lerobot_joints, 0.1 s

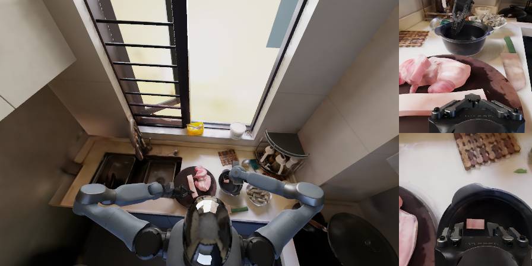R joints -144 -39 94 112 146 -18 55, 471 -172 285, 30 7 -95, 0 -100 -7, 44. L joints 141 22 -67 -117 -58 -7 13, 347 78 279, 23 -79 -57, -96 -28 0, 0. Camera -56 25 1433, 64 4 -76, 8 -100 2
{"right_j1.pos": -143.5, "right_j2.pos": -38.5, "right_j3.pos": 94.1, "right_j4.pos": 112.0, "right_j5.pos": 146.1, "right_j6.pos": -18.0, "right_j7.pos": 55.2, "right_grip.pos": 43, "left_j1.pos": 141.3, "left_j2.pos": 21.8, "left_j3.pos": -66.8, "left_j4.pos": -116.9, "left_j5.pos": -58.0, "left_j6.pos": -7.5, "left_j7.pos": 13.3, "left_grip.pos": 0}

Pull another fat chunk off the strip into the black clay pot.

{"right_j1.pos": -142.0, "right_j2.pos": -37.8, "right_j3.pos": 94.7, "right_j4.pos": 113.0, "right_j5.pos": 147.5, "right_j6.pos": -18.7, "right_j7.pos": 56.3, "right_grip.pos": 43, "left_j1.pos": 141.3, "left_j2.pos": 21.8, "left_j3.pos": -66.8, "left_j4.pos": -116.9, "left_j5.pos": -58.0, "left_j6.pos": -7.5, "left_j7.pos": 13.3, "left_grip.pos": 0}
